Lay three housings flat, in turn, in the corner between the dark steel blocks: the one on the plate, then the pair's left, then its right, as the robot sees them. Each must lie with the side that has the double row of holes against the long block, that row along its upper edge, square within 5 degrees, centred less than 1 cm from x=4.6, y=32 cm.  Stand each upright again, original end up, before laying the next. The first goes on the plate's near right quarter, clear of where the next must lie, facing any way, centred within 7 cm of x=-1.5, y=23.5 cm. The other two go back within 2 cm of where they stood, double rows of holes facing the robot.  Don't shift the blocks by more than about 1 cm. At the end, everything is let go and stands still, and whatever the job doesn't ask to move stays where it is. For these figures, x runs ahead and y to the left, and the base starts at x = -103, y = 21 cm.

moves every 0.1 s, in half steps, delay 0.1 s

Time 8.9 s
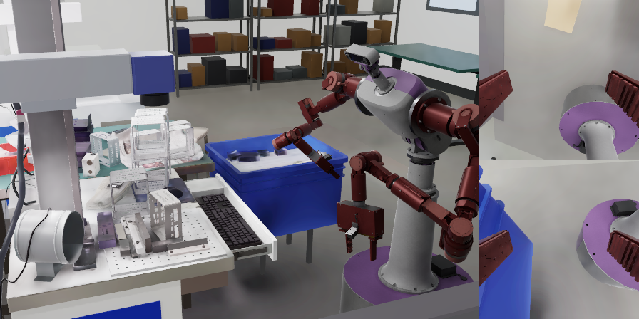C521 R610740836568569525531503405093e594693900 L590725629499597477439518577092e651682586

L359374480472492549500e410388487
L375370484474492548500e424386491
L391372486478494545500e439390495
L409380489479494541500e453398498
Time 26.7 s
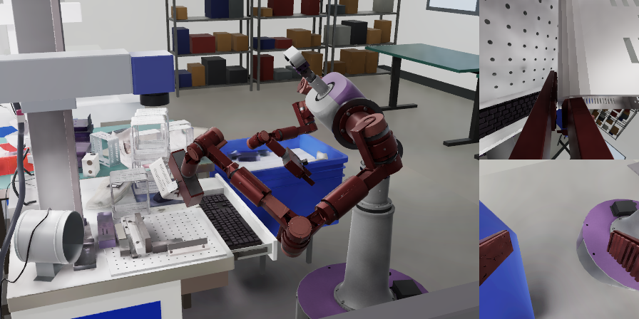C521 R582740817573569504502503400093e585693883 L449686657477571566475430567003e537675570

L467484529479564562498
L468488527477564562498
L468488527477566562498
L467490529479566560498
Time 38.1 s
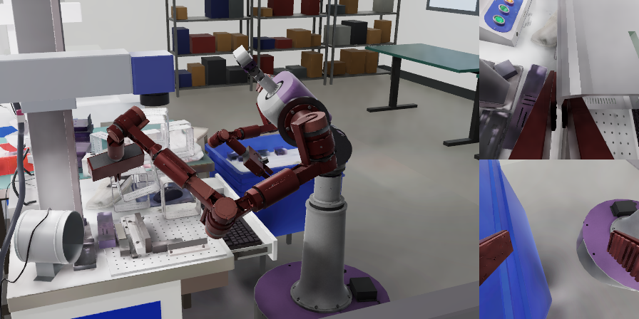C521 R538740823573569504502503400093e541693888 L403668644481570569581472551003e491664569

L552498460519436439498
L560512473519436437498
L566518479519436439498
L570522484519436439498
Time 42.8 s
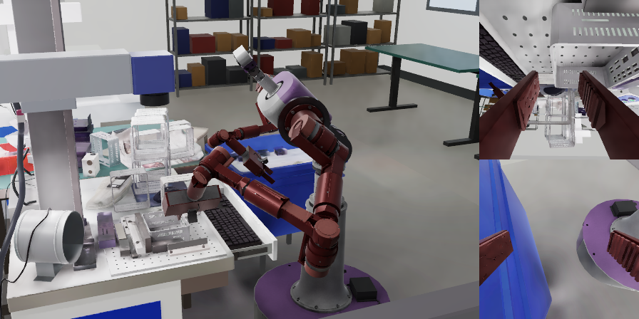C521 R538740822573569504502503400093e541693888 L454692632476571566406501465037e545667541

L402474562
L400480567
L399482573500502500500
L399486575
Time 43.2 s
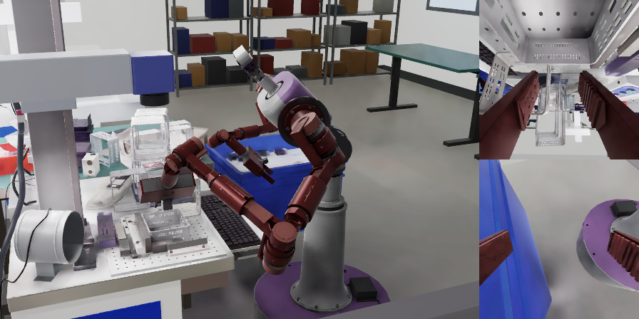C521 R538740822573569504502503400093e541693888 L433688645477571567406501467037e520671551

L399488575500504500500
L403488574
L401488572
L401488576502504500500
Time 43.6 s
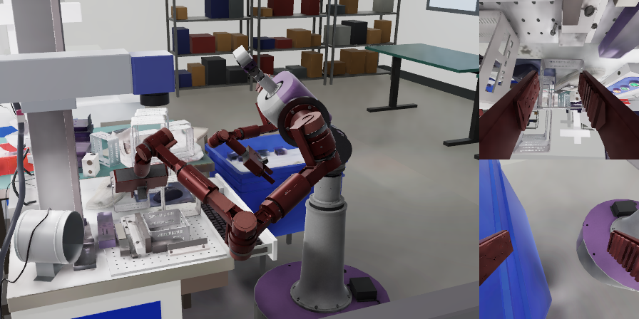C521 R538740822573569504502503400093e541693888 L411686660479571567405502468037e498669566

L401490576
L410490570
L418490567
L455494538
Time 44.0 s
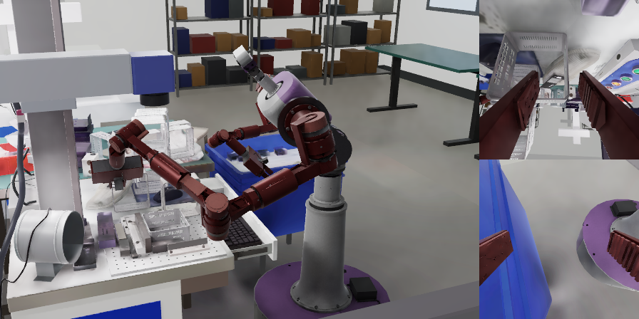C521 R538740822573569504502503400093e541693888 L391685675480570568405503469037e483664580

L489496513
hold
hold
hold
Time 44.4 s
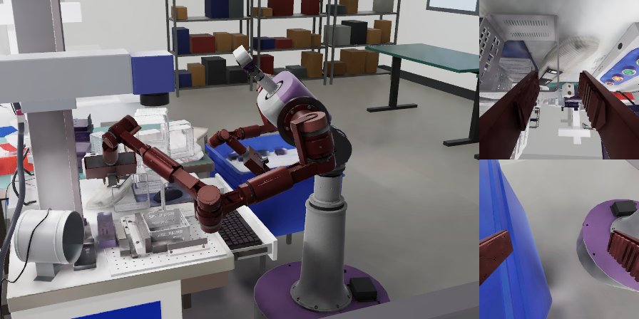C521 R538740823573569503502503400093e542693889 L390684678480570568405502470037e479662586

L497522516500502498492
L493544532500504498492
L493550538
L491548541
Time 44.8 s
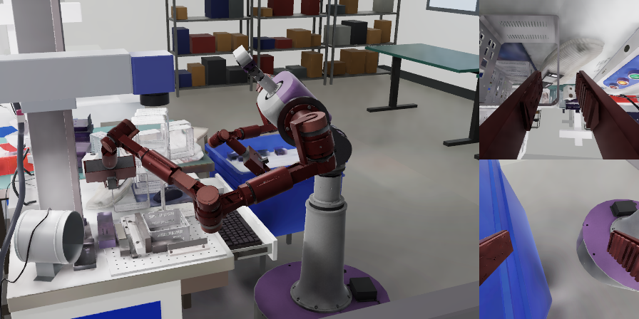C521 R538740823573569504502503400093e541693889 L388690682482570569404503472031e478664589

L491536533
L494528528
L497514514498500500470
L500504504498500500470
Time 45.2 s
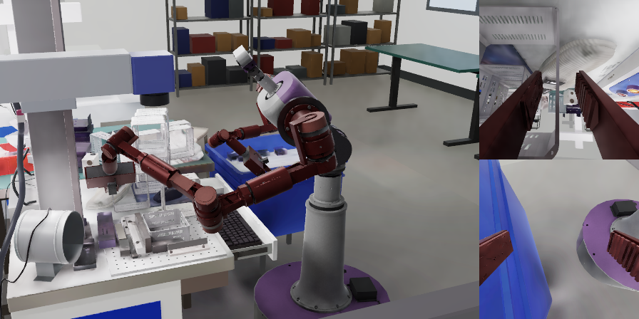C521 R538740823573569504502503400093e541693889 L387697688482571568404503472010e477666593

L500500500500500500491
hold
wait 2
L510496503500496500498
L520490506500494500498
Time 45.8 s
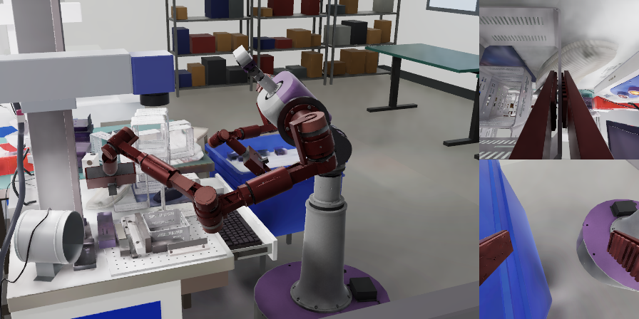C521 R538740823573569504502503400093e541693889 L388696688481571568404502471003e477667593

L520498506500494500498
L515506507
L508506505
hold
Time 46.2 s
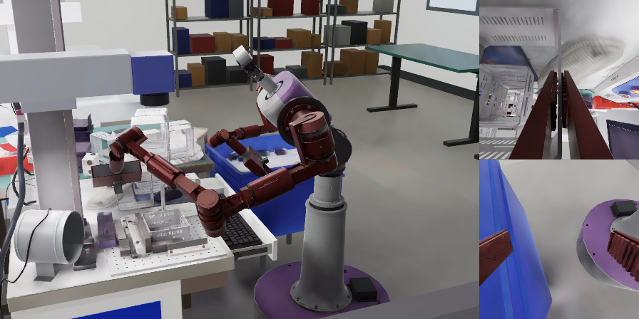C521 R538740823573569504502503400093e541693889 L391697689479571567405503468003e479668591

L500500500500498500528
L500500500500498500528
L500500500500500500512
hold
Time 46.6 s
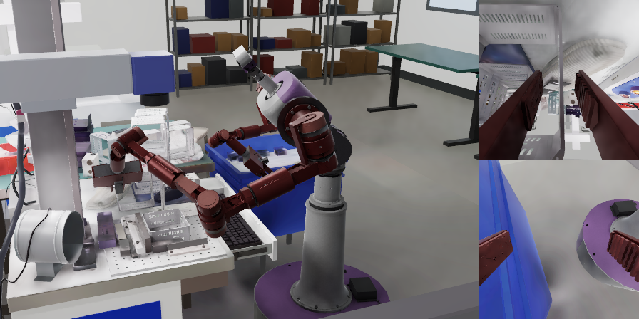C521 R538740823573569504502503400093e541693889 L391696690479571567405503468030e479668590

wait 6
L505482482
L511464467
L514452455
L516448451
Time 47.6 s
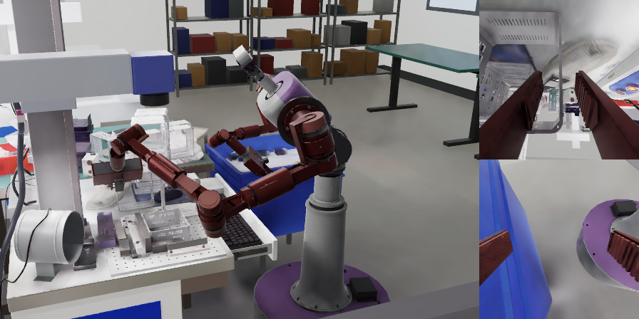C521 R538740823573569504502503400093e542693889 L393690684479571567405503468030e481666585

L535458439500498500507
L554468430500498500507
L574486426
L587500421
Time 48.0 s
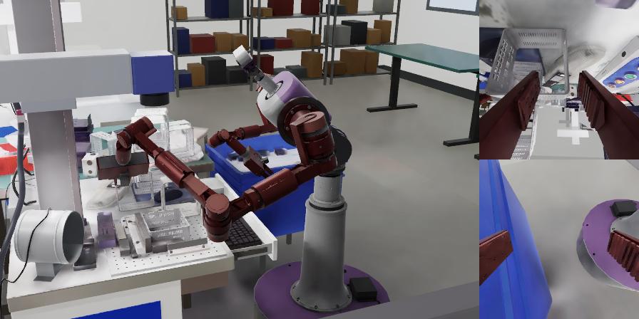C521 R538740823573569503502503400093e542693889 L404682671478571567405502467036e489666574

L592512425
L594518425
L596522426500498500500
L594524427
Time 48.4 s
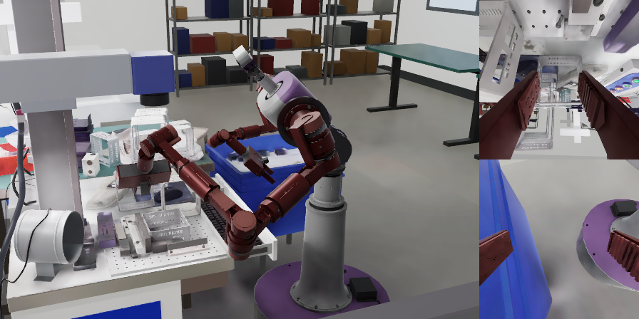C521 R538740823573569503502503400093e542693889 L424685655478571567406502467036e508670558

L598526428
L596526432500498500500
L596528432
L598532430
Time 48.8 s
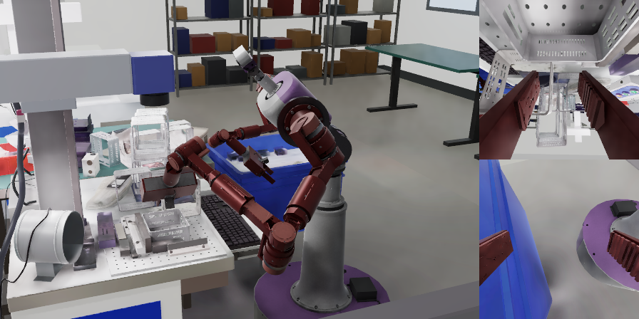C521 R538740823573569504502503400093e542693889 L444690640477570567406501466036e533670546

L590532435498498500500
L585532439
L551520464
L515508489
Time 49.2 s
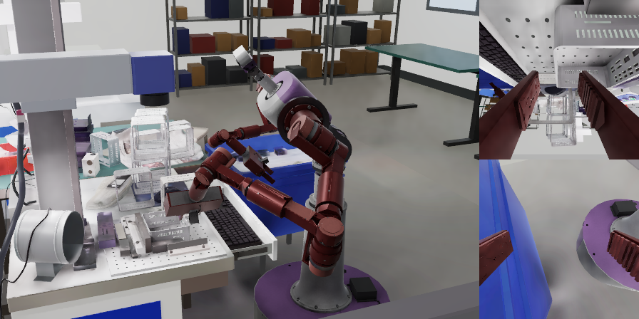C521 R538740822573569504502503400093e541693889 L461696628476571566406501465036e555664538

hold
hold
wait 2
L490516519
L481530536
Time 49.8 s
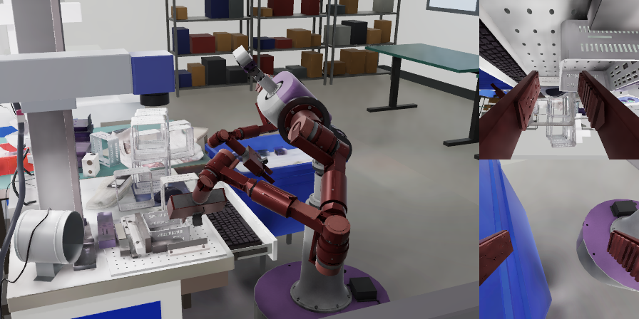C521 R538740822573569504502503400093e540693888 L460697630476571566406501465036e556664539

L482536543
L484538543
L487532535
L492524523
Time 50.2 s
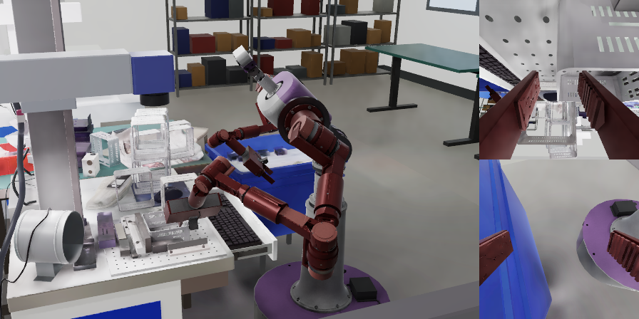C521 R538740822573569504502503400093e541693888 L457705638476571566406501465037e551669541

L495514512500500502464
L500504504500500502464
L500500500500500500485
hold
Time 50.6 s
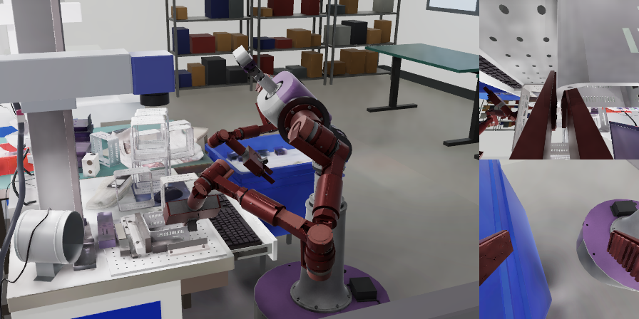C521 R538740822573569504502503400093e541693888 L456706640475571566406500465003e549670542

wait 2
L504492504
L507482507
L509472511
L509464513e492506503
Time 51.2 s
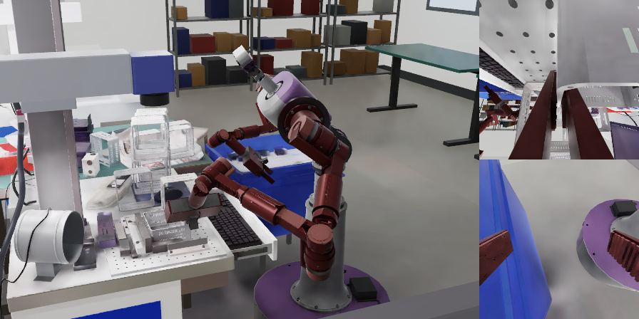C521 R538740822573569504502503400093e541693888 L458703641476571566406501465003e549670542

L505478508e494508503
L502494504
hold
hold
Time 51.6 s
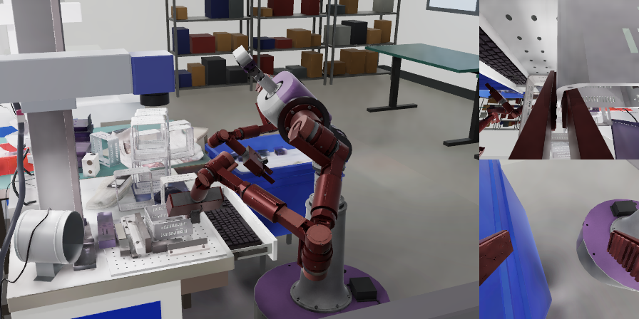C521 R538740822573569504502503400093e541693888 L458700642476571566406501465003e547670542

L498466498497514512498
L496430498492526523498
L473416486487542539498
L454420472481554553498
L436430472481562561498
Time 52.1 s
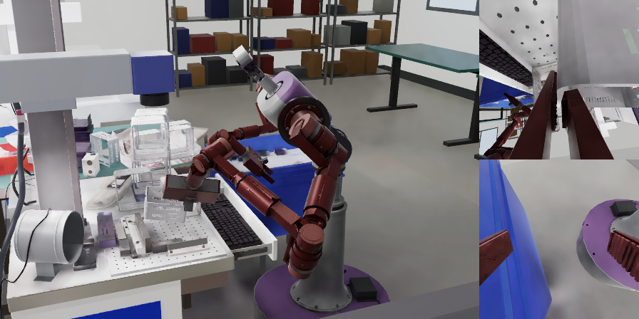C521 R538740822573569504502503400093e541693888 L454685638476571566404472496003e539670544

L428448474478566562498
L421456485478568564498
L418462493478568564498
L418468497478566562498
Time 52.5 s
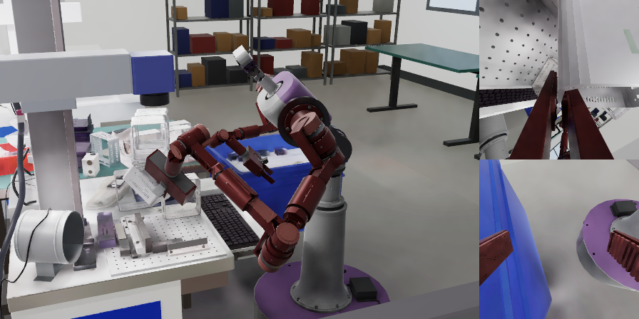C521 R538740822573569504502503400093e541693888 L437676634477571567441435548003e522671549

L415468505478568564498
L415470511478568564498
L414472515478566562498
L418478519477566562498
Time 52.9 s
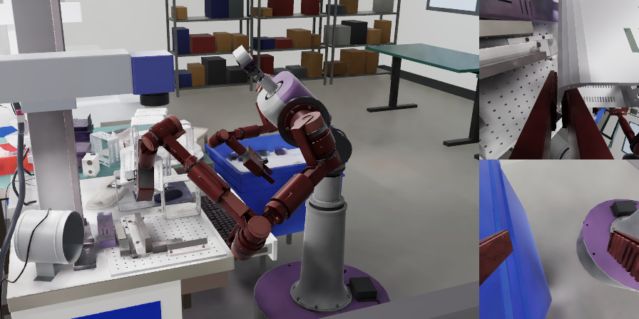C521 R538740822573569504502503400093e541693888 L419670635477571567509433574003e506669558

L420482525477566562498
L427498536479566562498
L435508551479568562498
L452530568479562556498
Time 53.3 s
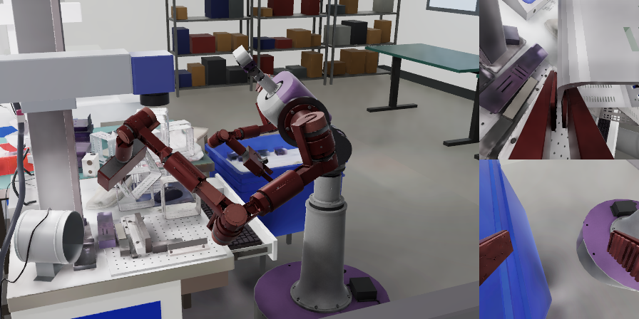C521 R538740822573569504502503400093e541693888 L403670642478571566572466560003e493666568

L465546581481556553498
L470550592487540537498
L471550600492526523498
L470550588497514514498
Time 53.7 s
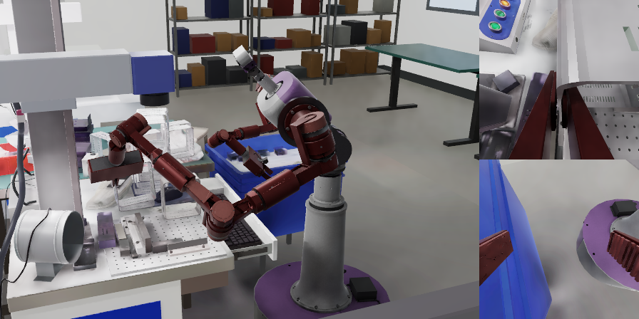C521 R538740822573569504502503400093e541693888 L395679661477572566594497535003e486669578

L469550578498506504498
L477550552
L488550527
L495530512
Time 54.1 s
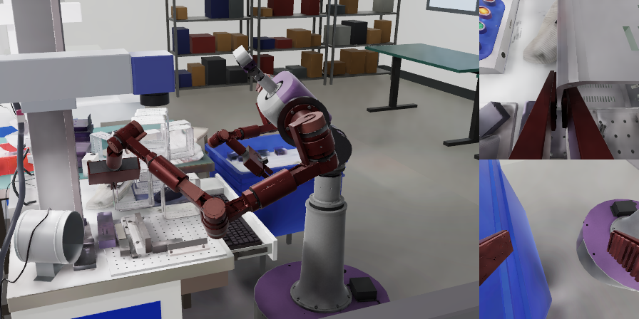C521 R538740823573569504502503400093e541693888 L390689673477572566595500532003e483671586

L500510502
hold
hold
L498506498
L494514496502500500498
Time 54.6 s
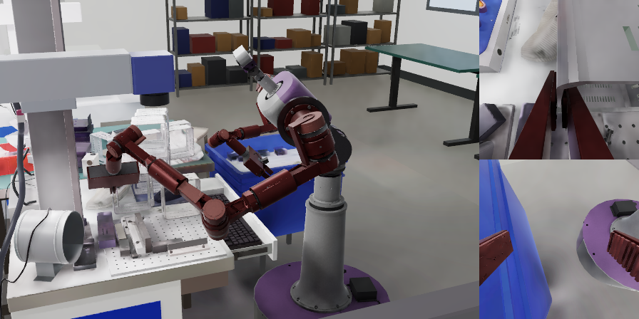C521 R538740823573569504502503400093e541693889 L390691673478572566595500532003e483673587

L493518493
L495520494
L496518498
L498516500
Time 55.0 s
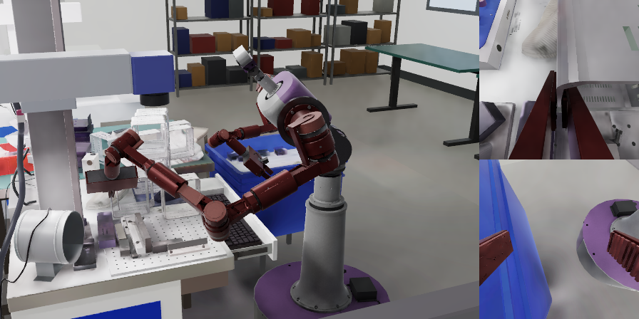C521 R538740823573569504502503400093e541693889 L389695672478571567595499532003e483674587

L500508500
hold
L500500500502498500526
L500500500502498500526
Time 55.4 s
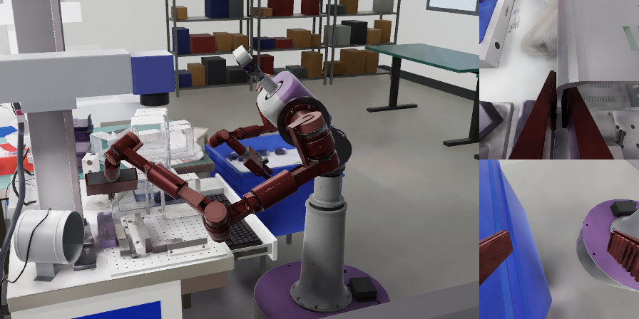C521 R538740823573569504502503400093e541693889 L388696672477571567595499533017e484674587

L500502500500500500511
hold
hold
hold
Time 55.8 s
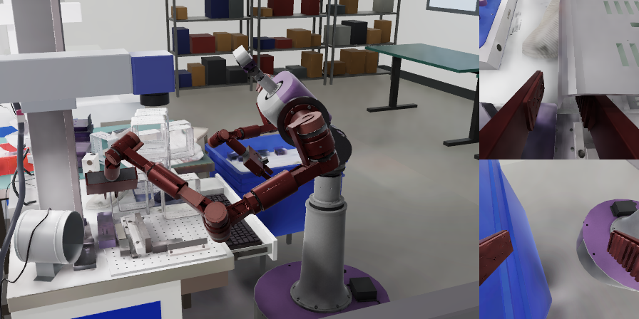C521 R538740823573569504502503400093e541693889 L388695672477570567594499533028e484674586

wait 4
L508480481
L515460463
L516450451
L516444447
L542452479500500500487
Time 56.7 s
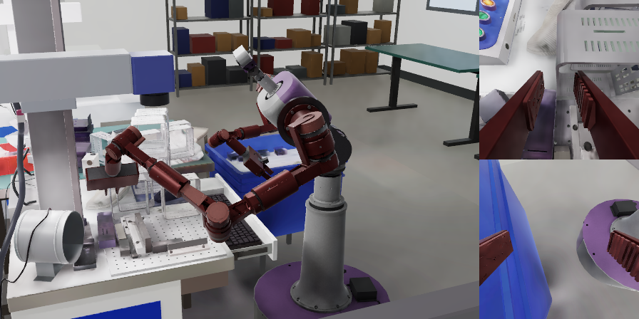C521 R538740823573569504502503400093e541693889 L392686663477571567595499533028e486672581

L565464511500500500487
L581470539498500500495
L588472553
L587478567494502498500
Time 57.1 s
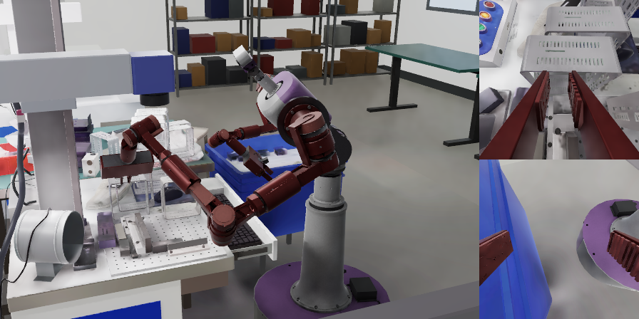C521 R538740823573569504502503400093e541693889 L408677671477571567594499533017e488672578

L580484573492502495500
L572500576487502493500
L562514571483504491500
L535510541488502495500
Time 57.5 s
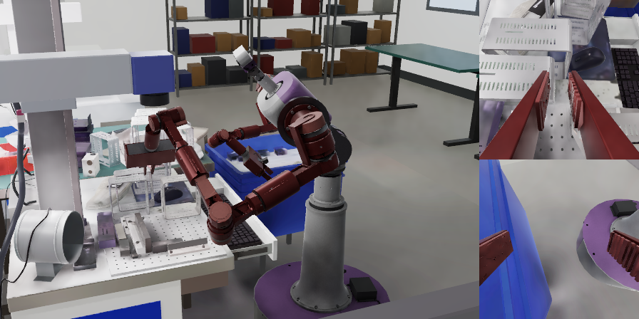C521 R538740823573569504502503400093e541693888 L424678685483578560594496532017e486671580

L509502513
hold
hold
hold
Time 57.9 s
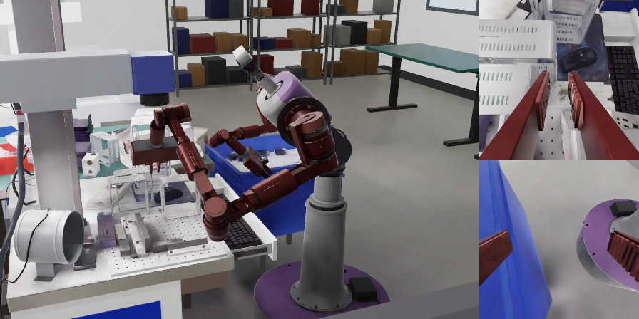C521 R538740823573569504502503400093e541693889 L425678687483579559595497532017e484670584

L493518511
L488536523
L489548531
L489550533500502502500
L491544531
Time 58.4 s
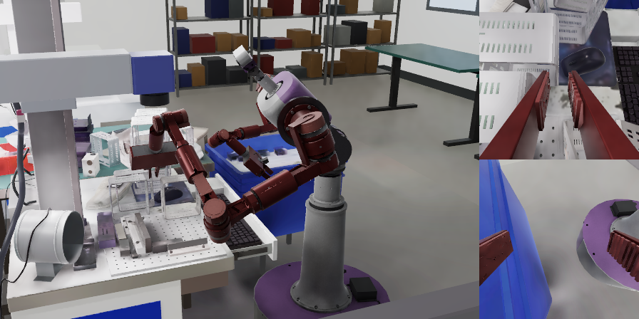C521 R538740823573569504502503400093e541693889 L422686693482579559595498532017e483672586

L492540529
L494532526
L497524518
L499514510500500500484
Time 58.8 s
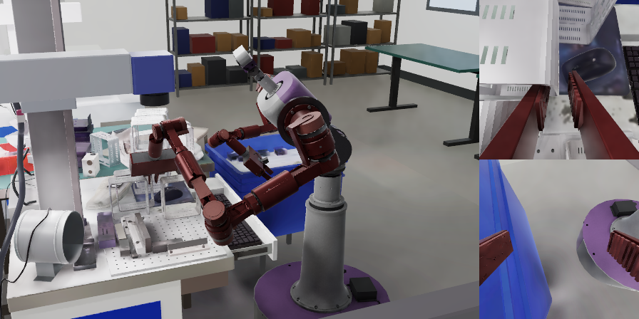C521 R538740823573569504502503400093e541693889 L421693698482579559595498532017e483675589

L500504502500500500484
hold
hold
hold
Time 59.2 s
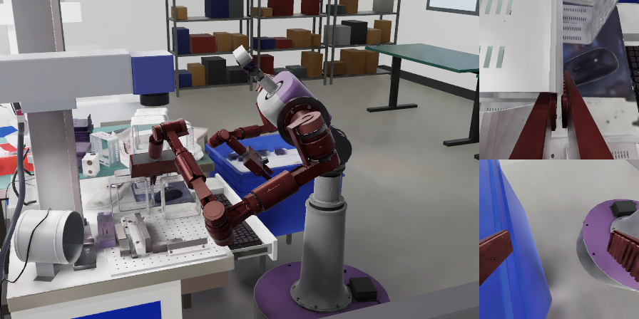C521 R538740823573569504502503400093e541693889 L420694698482579558595498532003e483674590

L500478502
L502456504
L501436506
L500424506
L498454504
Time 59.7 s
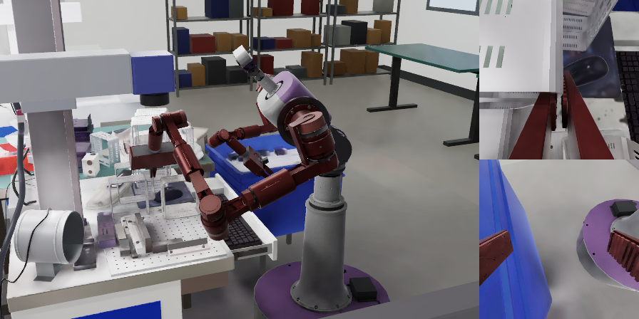C521 R538740823573569504502503400093e541693889 L421682699483579558595497532003e480671591

L498486502
hold
hold
hold
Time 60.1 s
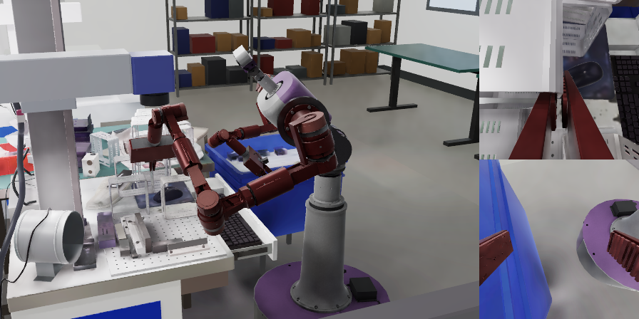C521 R538740823573569504502503400093e541693889 L421681699482579558595497532003e478667592

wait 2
L519472516
L538444531
L559426539
L573424538
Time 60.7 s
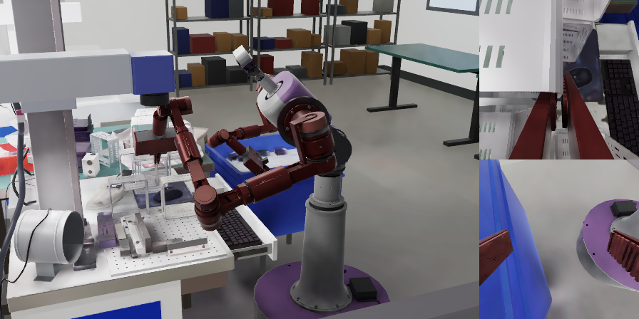C521 R538740823573569504502503400093e541693889 L428671704482580558594497533003e476663594

L579424517
L581424497
L572432460502498498498
L564440433502494496498
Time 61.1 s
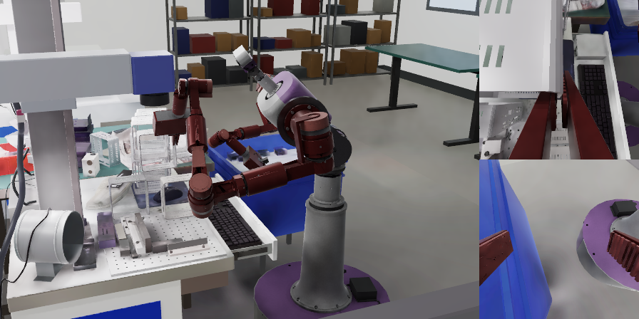C521 R538740823573569503502503400093e541693889 L445655704483579559595496532003e474656592

L550456410503488488498
L543464397505484484498
L533474388508474479498
L529484388510470473498e550524432
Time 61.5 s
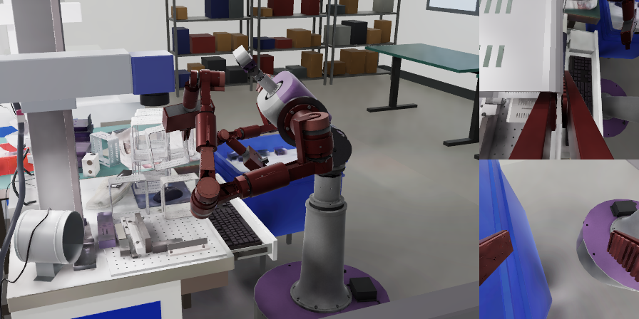C521 R538740823573569503502503400093e542693889 L455647683484579560588484544003e480655580

L519496387513458459498e560536431
L511508393516448449498
L500522408521440444498
L489534419521432438498
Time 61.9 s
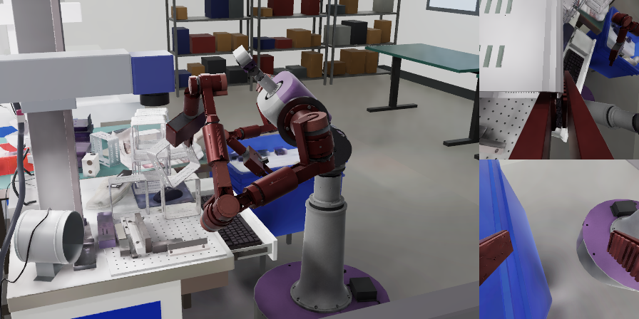C521 R538740823573569504502503400093e541693889 L457648661488576564555451568003e493661565

L482544430522430434498
L477550442522432434498
L474552448522432434498
L472556452522430434498
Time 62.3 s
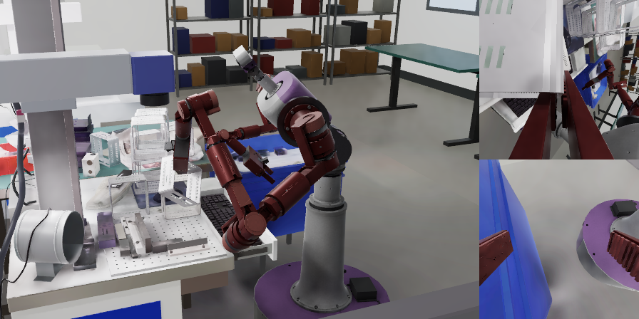C521 R538740823573569504502503400093e541693889 L453657648489570571484429568003e510668555

L468558455524430434498
L465560459524430434498
L463562463522430434498
L465566467522430434498
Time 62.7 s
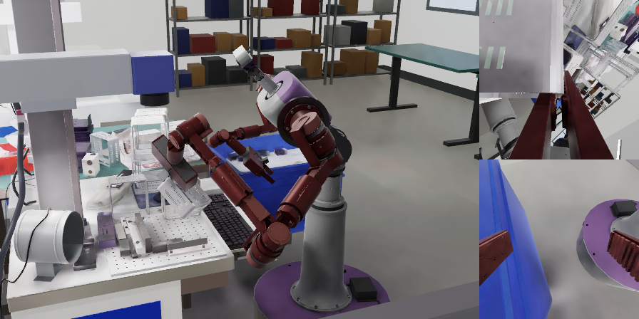C521 R538740823573569504502503400093e541693889 L445669639484564575423444530003e523672549

L460574471521430436498
L458580472521432436498e541516495
L462588475519442443498e532520501
L468596479516452453498
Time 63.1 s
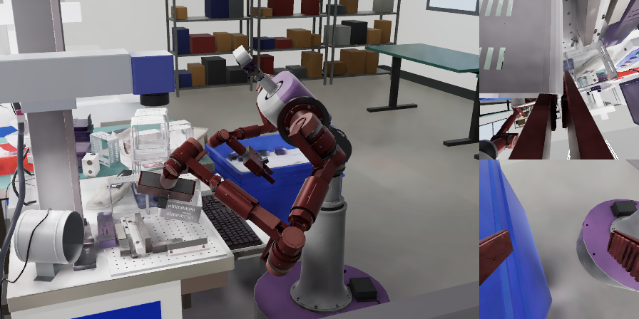C521 R538740823573569504502503400093e541693889 L437685633475562575403485480003e532675547

L477582484510472473498
L485570489505486486498
L495538494503494492498
L500510500
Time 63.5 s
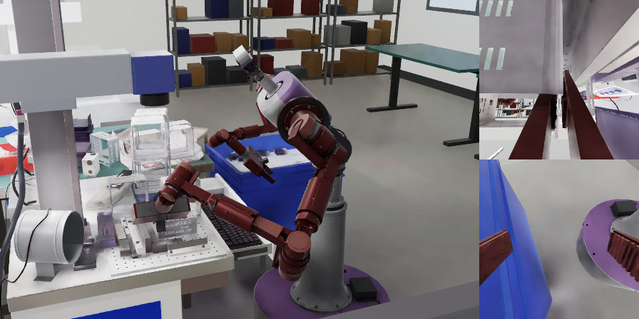C521 R538740823573569504502503400093e541693889 L433700631473562574406501466003e536678548

hold
hold
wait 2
L498510498
L497520494
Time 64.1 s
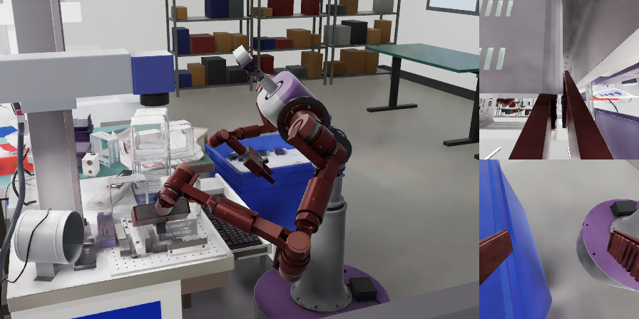C521 R538740823573569504502503400093e541693889 L433700631473562574406501465003e536678548

L497520494
L498518496
L500510498
hold
